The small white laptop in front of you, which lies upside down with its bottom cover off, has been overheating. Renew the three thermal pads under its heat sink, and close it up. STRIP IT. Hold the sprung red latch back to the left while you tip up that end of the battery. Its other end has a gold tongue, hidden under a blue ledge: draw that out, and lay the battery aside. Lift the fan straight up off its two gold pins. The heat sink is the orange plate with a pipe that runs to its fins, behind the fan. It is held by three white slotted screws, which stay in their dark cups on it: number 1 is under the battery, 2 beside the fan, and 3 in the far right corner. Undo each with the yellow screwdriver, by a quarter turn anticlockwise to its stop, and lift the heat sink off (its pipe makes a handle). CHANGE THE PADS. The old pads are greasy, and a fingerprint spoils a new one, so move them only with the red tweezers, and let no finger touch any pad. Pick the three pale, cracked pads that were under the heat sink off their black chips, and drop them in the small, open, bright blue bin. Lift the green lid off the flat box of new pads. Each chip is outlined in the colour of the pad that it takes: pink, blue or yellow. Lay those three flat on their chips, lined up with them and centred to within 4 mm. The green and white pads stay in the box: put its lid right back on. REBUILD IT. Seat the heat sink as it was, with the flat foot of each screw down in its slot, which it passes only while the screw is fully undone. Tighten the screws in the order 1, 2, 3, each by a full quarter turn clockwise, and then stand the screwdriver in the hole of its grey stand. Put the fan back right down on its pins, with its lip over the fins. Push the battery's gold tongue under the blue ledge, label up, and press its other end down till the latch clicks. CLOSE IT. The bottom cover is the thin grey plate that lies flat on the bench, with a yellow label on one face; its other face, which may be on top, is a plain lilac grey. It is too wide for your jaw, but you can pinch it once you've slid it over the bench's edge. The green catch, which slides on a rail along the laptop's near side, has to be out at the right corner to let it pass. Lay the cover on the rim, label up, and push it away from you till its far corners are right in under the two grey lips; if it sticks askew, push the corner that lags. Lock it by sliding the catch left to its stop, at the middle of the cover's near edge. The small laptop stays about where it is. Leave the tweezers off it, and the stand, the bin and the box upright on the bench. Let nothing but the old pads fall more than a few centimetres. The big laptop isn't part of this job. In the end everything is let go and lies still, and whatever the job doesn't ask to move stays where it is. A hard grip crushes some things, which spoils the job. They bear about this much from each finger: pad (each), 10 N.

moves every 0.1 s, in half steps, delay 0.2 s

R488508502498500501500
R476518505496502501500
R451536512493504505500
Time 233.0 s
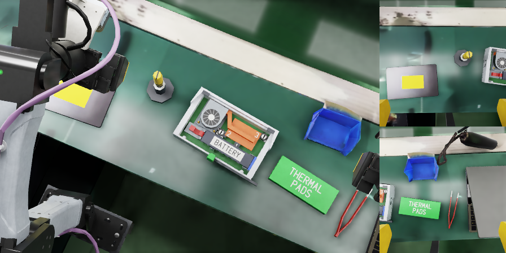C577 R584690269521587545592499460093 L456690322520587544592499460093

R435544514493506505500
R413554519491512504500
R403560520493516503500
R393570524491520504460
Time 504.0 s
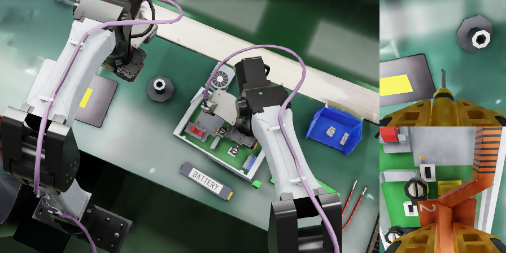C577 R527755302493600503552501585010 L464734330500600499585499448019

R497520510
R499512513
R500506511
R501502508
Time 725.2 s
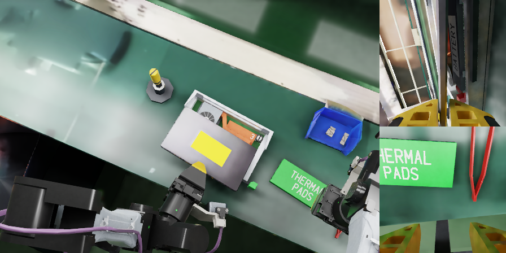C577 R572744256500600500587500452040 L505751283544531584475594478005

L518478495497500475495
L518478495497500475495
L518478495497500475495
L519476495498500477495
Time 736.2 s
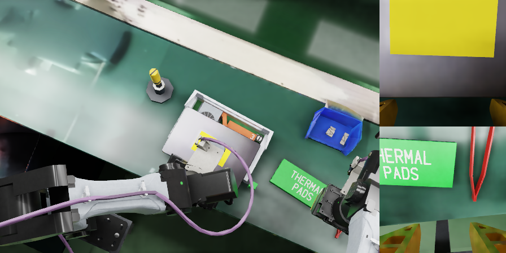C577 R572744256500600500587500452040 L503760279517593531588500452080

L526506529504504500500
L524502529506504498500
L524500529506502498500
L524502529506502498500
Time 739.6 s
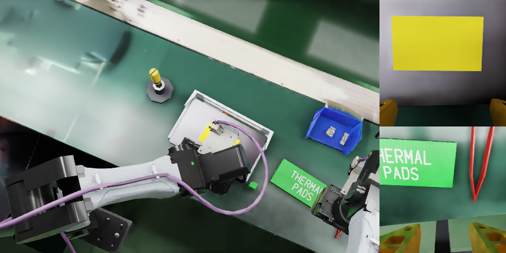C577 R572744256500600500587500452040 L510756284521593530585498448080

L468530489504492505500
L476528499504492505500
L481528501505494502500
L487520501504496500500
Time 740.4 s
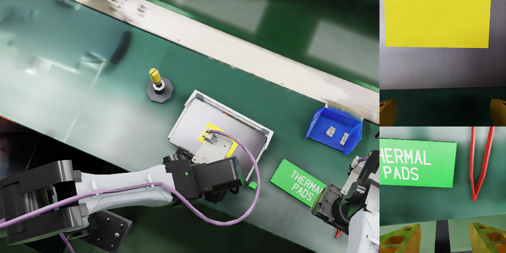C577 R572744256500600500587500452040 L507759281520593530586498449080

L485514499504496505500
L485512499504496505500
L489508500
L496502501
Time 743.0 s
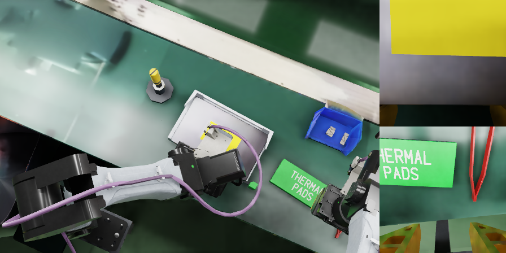C577 R572744256500600500587500452040 L506763285514594530587503450080

L525480520506498489500
L524482518506498489500
L524482518506496489500
L522484517507496491500
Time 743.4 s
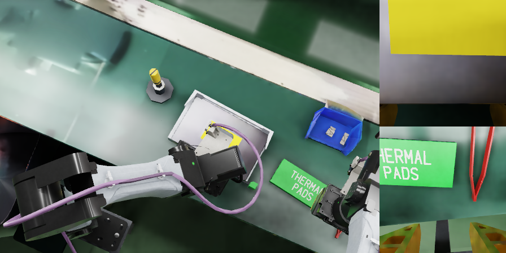C577 R572744256500600500587500452040 L506763285514595528586503449080

L519486516507496491500
L517490515507496491500
L516490513507496491500
L516490513507496491500
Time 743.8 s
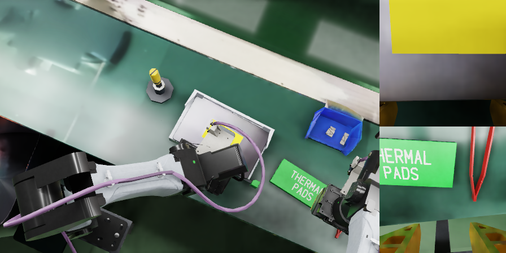C577 R572744256500600500587500452040 L507762286515595528586502449080

L516490513507496491500
L516490513507496491500
L516490513507496491500
L516490513507496491500
L516490513507496491500
L516490513507496491500
L516490513507496491500
L516490513507496491500
L511492506507496491500
L506492500507496491500
L500492494507496491500
L495494487507496491500
L490494480507496491500
L484498474505496492500
L477490474
L471484475
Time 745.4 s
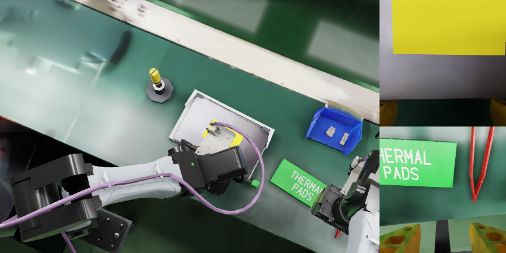C577 R572744256500600500587500452040 L508760286519593532587499451080

L471476475498502507500
L470470473497504510500
L468468472496504512500
L467468470494506513500
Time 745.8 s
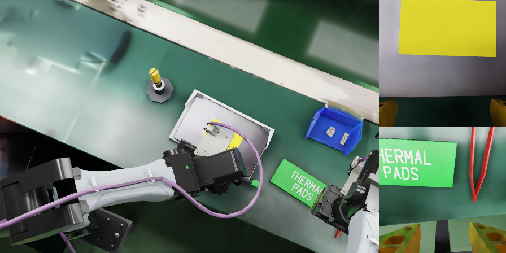C577 R572744256500600500587500452040 L509756286522591535588497453080

L454468469491506516500
L440472465487506522500
R485500506 L409484480480506527500
R472500511 L383496492474506532500
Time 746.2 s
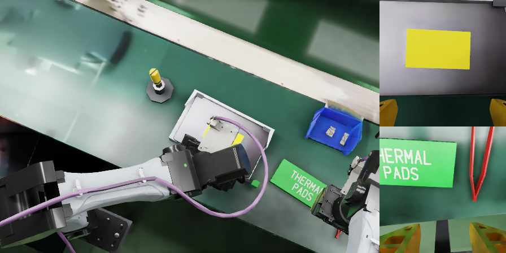C577 R572744256500600500587500452040 L512746288526589537588494453080

R445500523502500499500 L350514504464508535500
R422500532504502499500 L339526500457514538500
R404500539506504498500 L340534491452520536500
R396500542509508496500 L349540477447524535500
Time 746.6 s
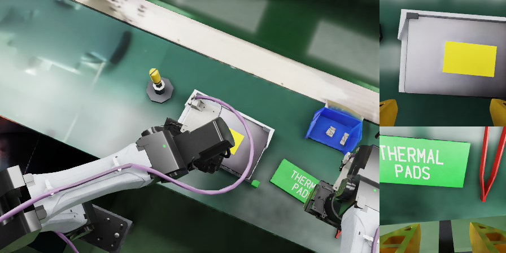C577 R564744260500600500590500456040 L497740299519591537592496461080

R401500544511512496500 L366540464445528530500
R408500546511516496500 L382536455445528525500
R423500545511518496500 L402528452447528518500
R431500550510516494500 L419524452449526513500
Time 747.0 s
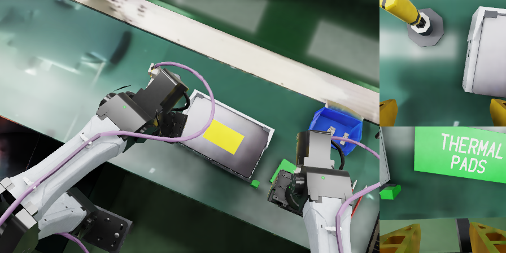C577 R546744265500600502592501460040 L476741309507596528593504464080

R443502552510516494500 L433526449450524511500
R452502553512514493500 L444526444452524508500
R472514543510512494500 L459526439453522505500
R485522534510512494500 L469524437454520503500
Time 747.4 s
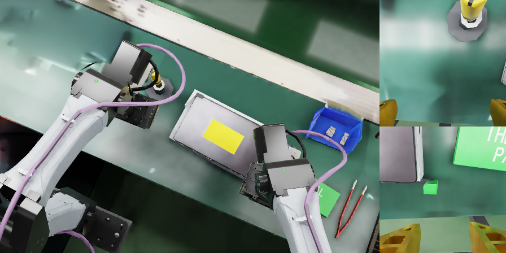C577 R534746269501600503591501458040 L463741315501598521592507462080

R496524529509510495500 L480524433457518499500
R502524521509506495500 L488522430459516499500
R505522513504504494500 L499522425460514496500
R505520507502504495500 L507522424462514495500
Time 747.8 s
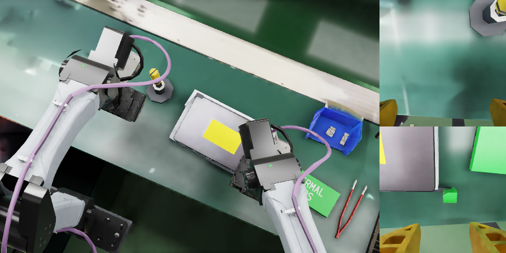C577 R532748272501600506589502455040 L456741317498599516591509459080

R504516505502504495500 L511522423464512495500
R506514504500504494500 L511522423464510495500
R505514502500502494500 L511522423464510495500
R505514502500502494500 L511522423464508495500
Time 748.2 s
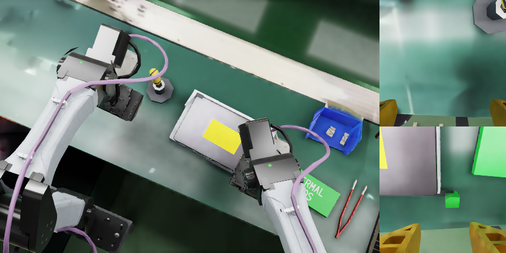C577 R532748273501600507589502454040 L456742318497599515590509458080

R505512502 L509520428466508496500
R504508500 L505516436471506496500
R503504501 L503514445478504498500
L499512460483502500500
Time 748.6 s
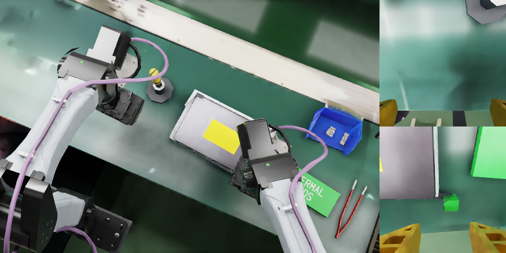C577 R532750273503600507589500454040 L457743313500600508589504455080

L499506475489500500500
L498500490
hold
hold
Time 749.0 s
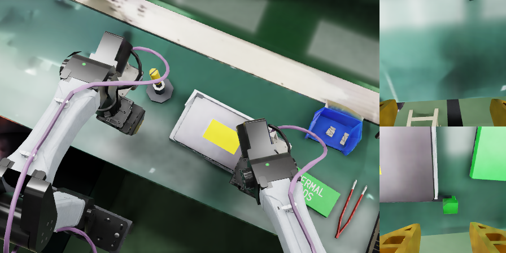C577 R533750273504600507589500453040 L457744308501600500589499454080

hold
hold
R502510499
R506522498
R506526500
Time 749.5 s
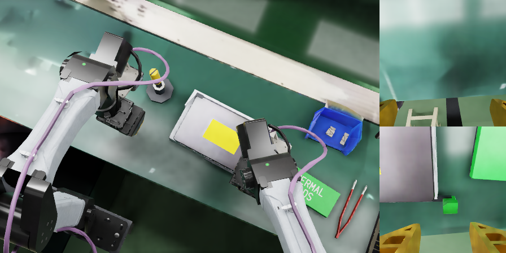C577 R533750273504600507589500453040 L457744308500600499589499454080

R508526503
R505520509
R502516510
R502514510
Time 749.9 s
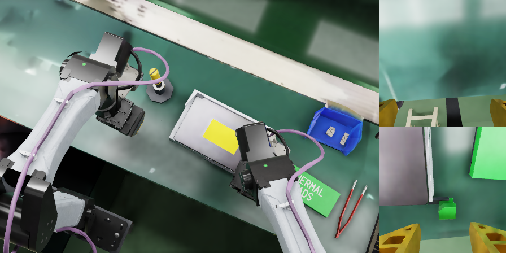C577 R533755272504600505589499453040 L457744308500600499589499454080

R503514507
R502510506
R502504506
R503500507
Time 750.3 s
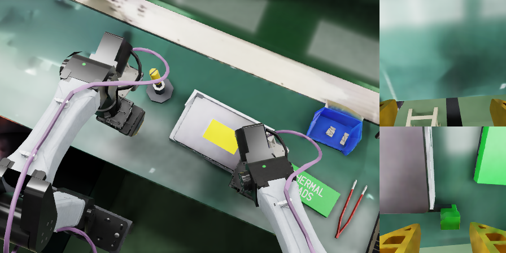C577 R533757272504600506589499453040 L457744308500600499589499454080

R504498505
R504498505
R503498503
R503500503
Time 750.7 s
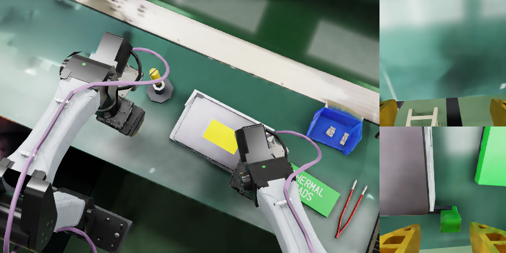C577 R533758272504600506589500454040 L457744308500600499589499454080

R503498503
hold
hold
hold
hold
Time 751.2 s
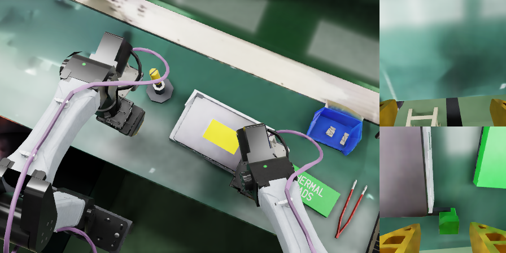C577 R533758273504600507589500454040 L457744308500600499589499454080

R488500507
R477500513
R467498519
R457494527
R452486536507504502500
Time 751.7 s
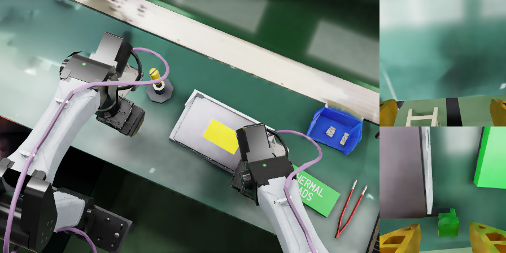C577 R533759272504600504589498455040 L457744308500600499589499454080

R451486538508506503500
R451486538508506503500
R451486538507506502500
R449486539507506502500
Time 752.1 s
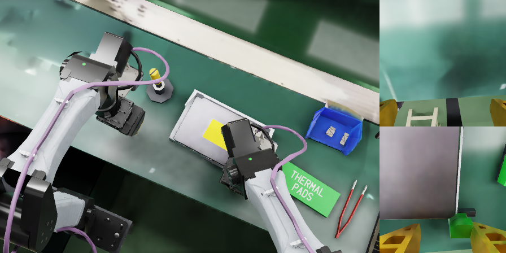C577 R527759275504600504589498455040 L457744308501600500589499454080

R448486537505506502500
R450486537505506502500
R451486534505506502500
R451486534505504502500
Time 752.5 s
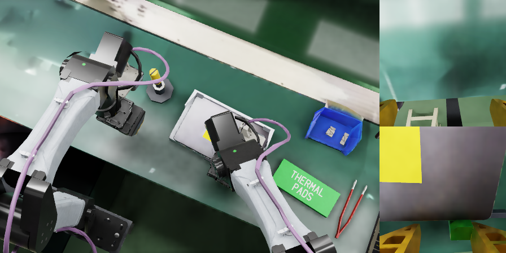C577 R520759279504600505589498455040 L457744308501600500589499454080

R451486534507504502500
R448486533505504502500
R448486533505504502500
R450486532505504502500
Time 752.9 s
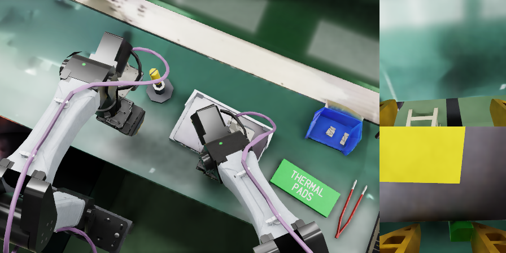C577 R514759282504600505589499455040 L457744308501600500589499454080

R452486531505504502500
R458486529507504502500
R461486526507504502500
R466486524507504502500
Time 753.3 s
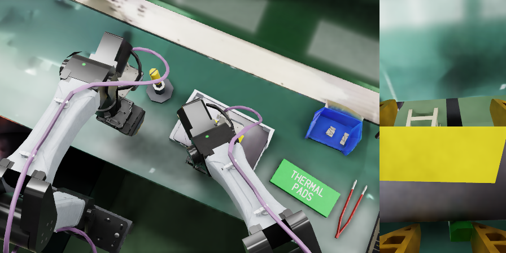C577 R509760285504600504589498454040 L457744308501600500589499454080

R468486523507504502500
R473486519505504502500
R479486517505502502500
R482486515
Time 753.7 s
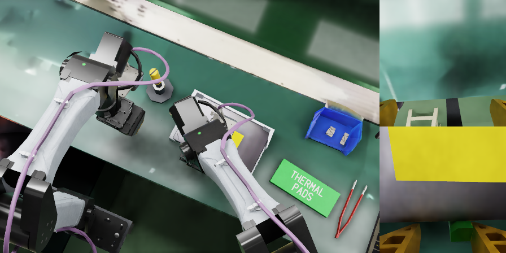C577 R507759287504600505589499454040 L457744308501600500589499454080

R482486515505502502500
R482486515505502502500
R482486515505502502500
R484488513507502502500
R489490511
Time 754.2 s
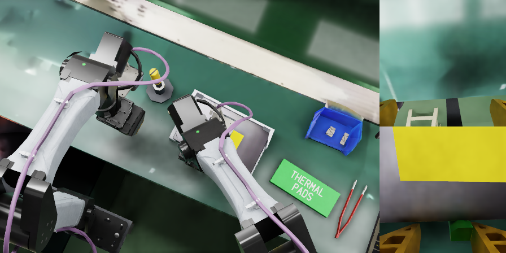C577 R506759287504600505589499454040 L457744308501600500589499454080

R493496505
R493496505
R494496502
R494496502
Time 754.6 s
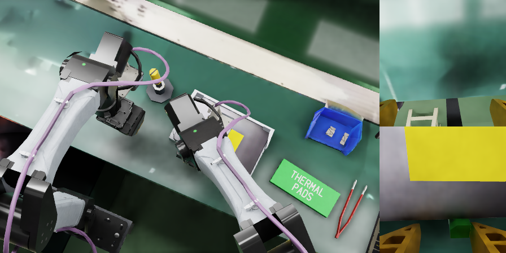C577 R506758288505600506588499453040 L457744308501600500589499454080

R494496502
R494496502
R494496502
R494496502
R494496502
R494498502
R494498502
R500498500
R507498497
R512498493
R518498491
R518486491
R518476491
R518462491
R518448491
R529436487
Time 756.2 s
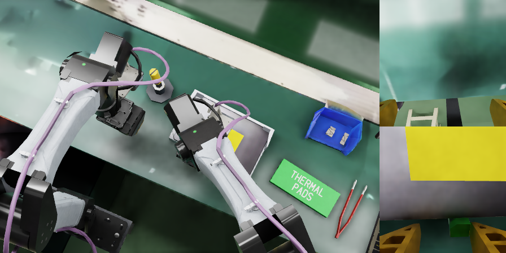C577 R505757288505600507588499453040 L457744308501600500589499454080

R542424482
R584446451490498497500
R619472426481498495500
R655498406476498492500
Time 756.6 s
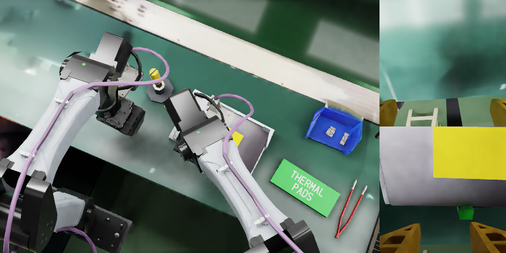C577 R505746291499599515588508454040 L457744308501600500589499454080

R673516388471496492500
R667520382472494494500
R657518386474490495500
R638516391475488497500
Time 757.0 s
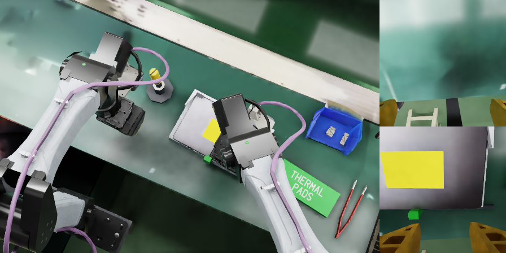C577 R529743284501599513586506449040 L457744308501600500589499454080

R625518392474486499500
R609522394473484502500
R598522393474484504500
R581522398474484504500
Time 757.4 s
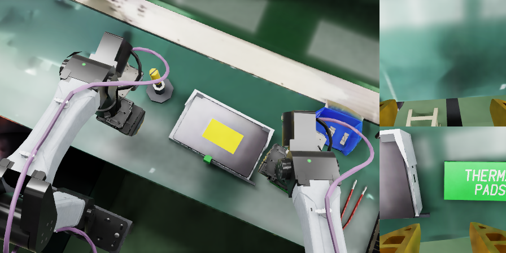C577 R551742276503599512585504447040 L457744308501600500589499454080

R570522402474484506500
R553522409475484507500
R545522412476486509500
R530522418478488511500
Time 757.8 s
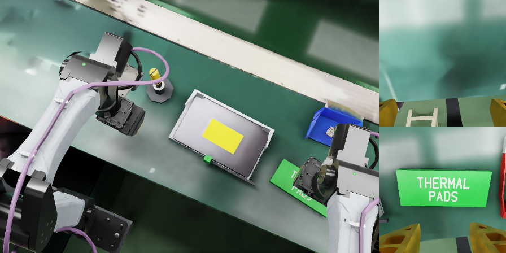C577 R566742269505599510586501449040 L457744308501600500589499454080

R522522423478490511500
R509522430479490512500
R501520435479492512500
R492520441481494512500
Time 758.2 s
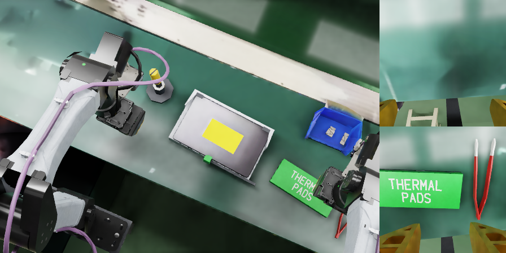C577 R574742265505600508587499451040 L457744308501600500589499454080

R485520446482496514500
R482520449482496514500
R482520449482498514500
R481520450482498514500
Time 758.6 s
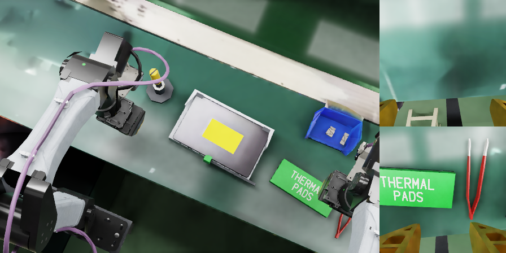C577 R576742264505600507588499453040 L457744308501600500589499454080

R481520450481500512500
R482520453483500511500
R484516465487500509500
R489508478493500505500
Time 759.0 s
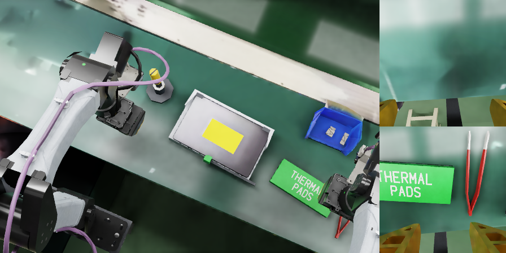C577 R574743260502600503588499453040 L457744308501600500589499454080

R495504491
R497502497
hold
R501496504
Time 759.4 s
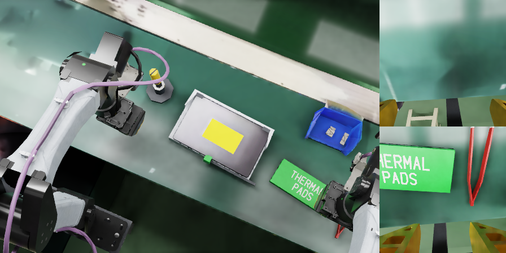C577 R573745257499600499588500453040 L457744308501600500589499454080

R501496504
R501496504
R501498504
hold
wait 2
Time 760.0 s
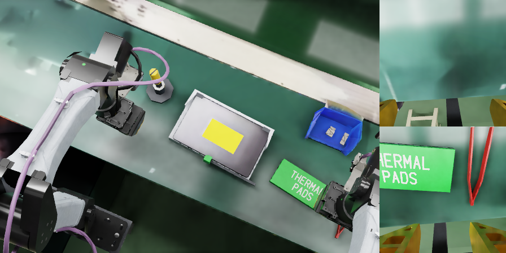C577 R573744257500600499588500453040 L457744308501600500589499454080

hold
hold
hold
hold
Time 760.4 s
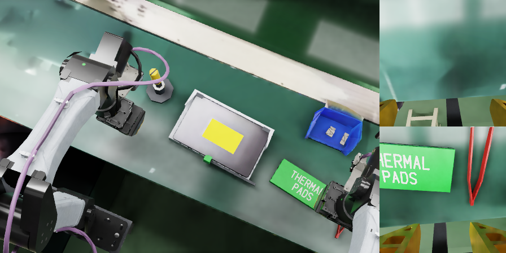C577 R573744257500600499588500453040 L457744308501600500589499454080

hold
hold
hold
hold
